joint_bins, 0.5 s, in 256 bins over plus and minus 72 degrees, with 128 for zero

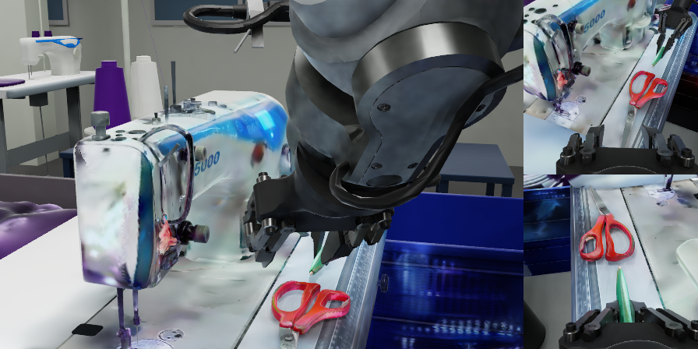R joints 6 25 -103 94 41 18 -16, 296 -165 16, 10 70 -70, 99 -13 0, 16. L joints 101 -30 -31 -120 -18 13 35, 266 165 140, 32 -68 -67, -91 -42 -1, 49. Camera 169 648 327, 24 -94 -23, -97 -25 0

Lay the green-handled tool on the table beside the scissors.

128 128 128 128 128 128 128 108 128 128 128 128 128 128 128 143
